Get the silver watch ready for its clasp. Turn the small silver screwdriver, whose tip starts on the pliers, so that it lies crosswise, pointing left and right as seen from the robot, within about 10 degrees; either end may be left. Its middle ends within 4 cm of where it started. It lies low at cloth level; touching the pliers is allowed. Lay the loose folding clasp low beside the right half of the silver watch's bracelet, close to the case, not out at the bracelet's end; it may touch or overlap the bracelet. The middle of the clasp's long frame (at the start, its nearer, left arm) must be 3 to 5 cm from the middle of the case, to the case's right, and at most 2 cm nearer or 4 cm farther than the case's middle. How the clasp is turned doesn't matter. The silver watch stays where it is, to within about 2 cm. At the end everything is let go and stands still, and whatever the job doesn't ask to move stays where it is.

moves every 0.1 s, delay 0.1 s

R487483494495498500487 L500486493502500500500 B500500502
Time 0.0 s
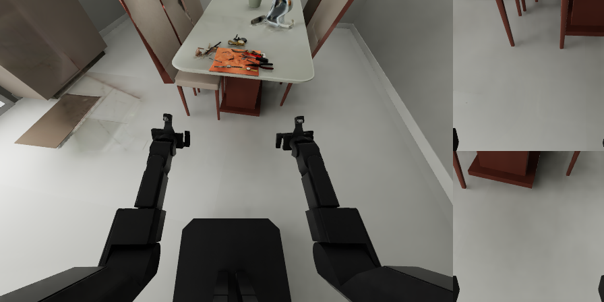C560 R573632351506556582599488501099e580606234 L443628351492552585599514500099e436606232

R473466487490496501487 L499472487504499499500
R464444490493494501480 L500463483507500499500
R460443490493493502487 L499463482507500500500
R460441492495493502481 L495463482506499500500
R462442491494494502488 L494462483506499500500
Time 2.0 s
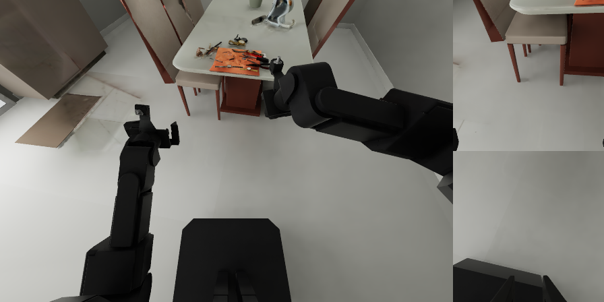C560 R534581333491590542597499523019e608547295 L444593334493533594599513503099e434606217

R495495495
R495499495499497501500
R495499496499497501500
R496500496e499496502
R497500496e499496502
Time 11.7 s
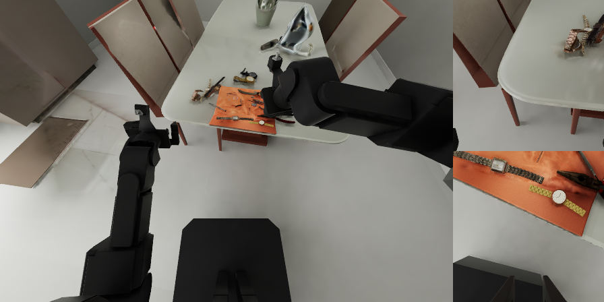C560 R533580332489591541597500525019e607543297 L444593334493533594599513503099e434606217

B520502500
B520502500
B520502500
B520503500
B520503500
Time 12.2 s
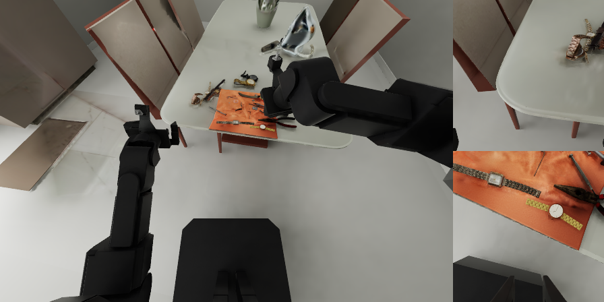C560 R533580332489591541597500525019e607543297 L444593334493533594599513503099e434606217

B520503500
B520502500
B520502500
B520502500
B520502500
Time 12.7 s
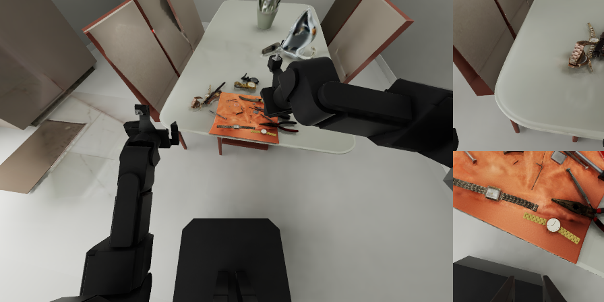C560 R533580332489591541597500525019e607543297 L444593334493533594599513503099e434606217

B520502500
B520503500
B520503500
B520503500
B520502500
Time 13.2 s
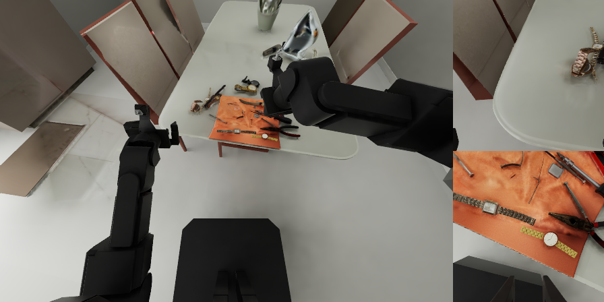C560 R533580332489591541597500525019e607543297 L444593334493533594599513503099e434606217

B519502500
B519502500
B519502500
B520502500
B520503500
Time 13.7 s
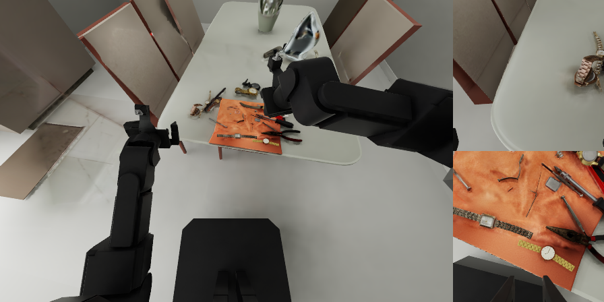C560 R533580332489591541597500525019e607543297 L444593334493533594599513503099e434606218

B520503500
B520503500
B520502500
B520502500
B520502500
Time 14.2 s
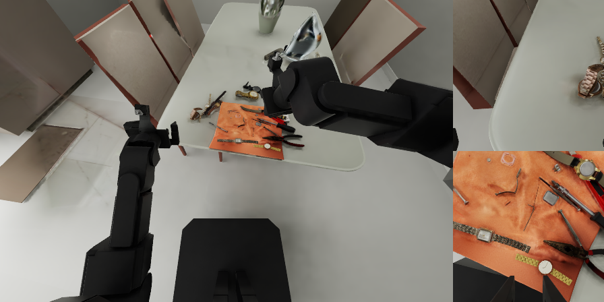C560 R533580332489591541597500525019e607543297 L444593334493533594599513503099e434606217

B520502500
B515502500
B510502500
B505502500
hold
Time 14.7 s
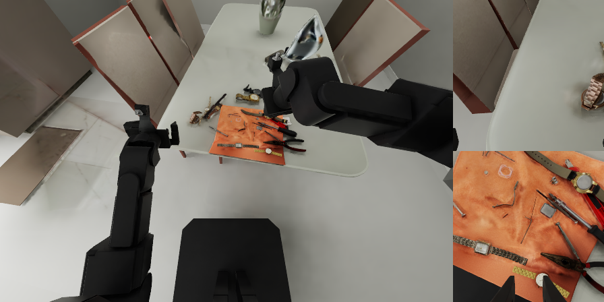C560 R533580332489591541597500525019e607543297 L444593334493533594599513503099e434606217

hold
hold
R506513503496494497500
R512526505491488495500
R523534511490490494500
R528537513489492493500e516488492
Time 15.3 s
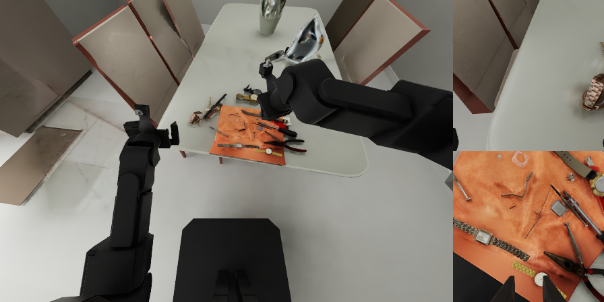C560 R532585332487594533591498542019e609544296 L444593334493533594599513503099e434606217

R525536512489491492500e509482499
R527532515492490490500
R519521511494497495500
R519520509494498495500
R516521506493493495500e499487505
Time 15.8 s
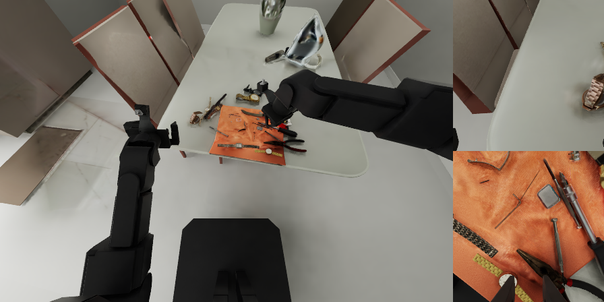C560 R539600335492598515581498559019e612540294 L444593334493533594599513503099e434606217

R518523508494495495500e497485507
R516512509498498495500
R512511506497499497500
R508512503496497497500
R510512505496498497500
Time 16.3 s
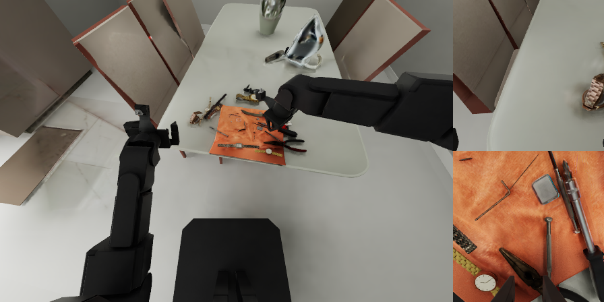C560 R544607337496600507574498568019e611536296 L444593334493533594599513503099e434606217

R507510504497498498500e495490506
R505508504498499498500e494489507
R506506505499497497500
R505508504498497498500
R505510503497498498500
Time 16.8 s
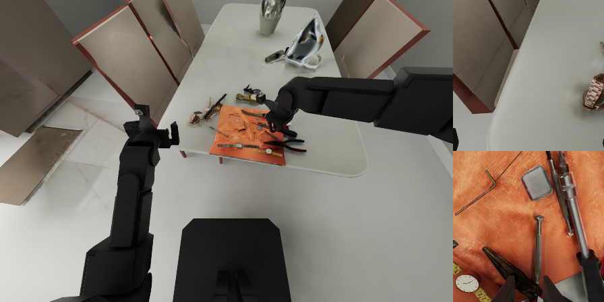C560 R547611338499600502570499572019e610533298 L444593334493533594599513503099e434606217

R503506503
R502503502e497496503
R501502500e498496502
R502501502
hold
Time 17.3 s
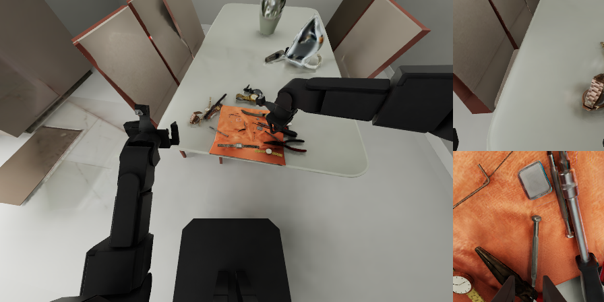C560 R548612339500600500568500573019e609533299 L444593334493533594599513503099e434606217

hold
hold
hold
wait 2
R501508499
R502514499500501499500
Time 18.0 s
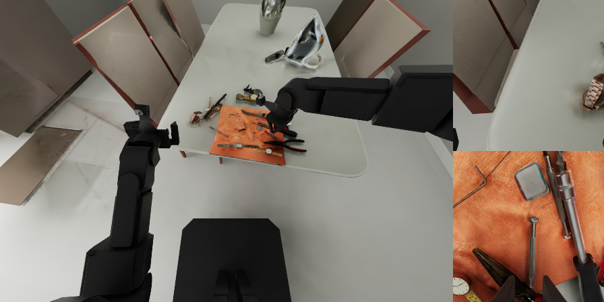C560 R548613339500600501569499572019e608533299 L444593334493533594599513503099e434606217

R503515499
R502512497499501500500
R502510498
R502509499
R502510499
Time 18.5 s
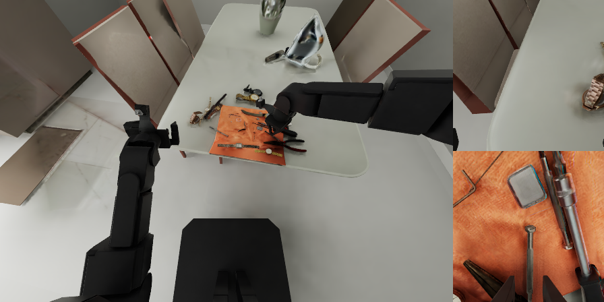C560 R548617340500600501570499571019e607535299 L444593334493533594599513503099e434606217

R501511498e496501502
R500511498e495501503
R501509498
R500504499
R501502499
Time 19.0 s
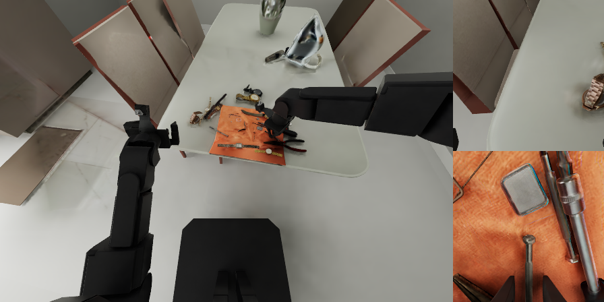C560 R549621340501600501570499571019e606535300 L444593334493533594599513503099e434606217

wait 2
R500502499
R500503499
R500503499
R500502499
R499502499500500500495
R499502499500500500495
R500502498500500500491
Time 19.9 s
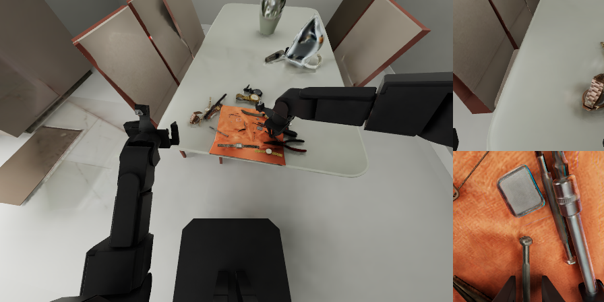C560 R549621340501600501570499571017e606536300 L444593334493533594599513503099e434606217

R500502498500500500492
R500501499500500500494
R500500499500500500495
hold
hold
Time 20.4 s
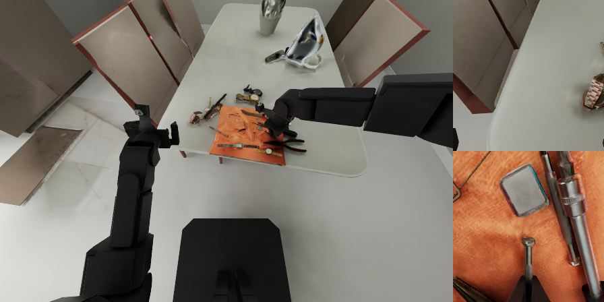C560 R549621339501600501570499571004e606536300 L444593334493533594599513503099e434606217

hold
R501500500500500500505
R501496500
R501491500
R497488501500495500500
R493488500500490500500
R494489504501486500500
R495492504502482500500
R498496505502483500500
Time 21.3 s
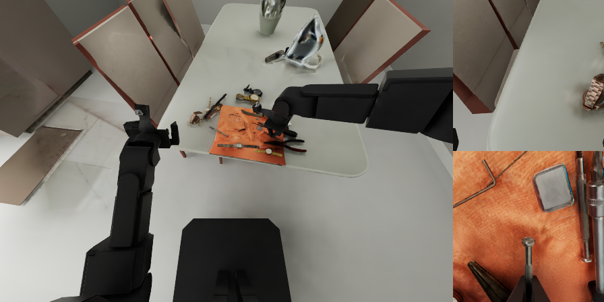C560 R547619337500600499554501584004e605533301 L444593334493533594599513503099e434606217

R497496506501483500500
R498496508502483499500
R498495509502484499500
R498496508502483499500
R498497509502483499500
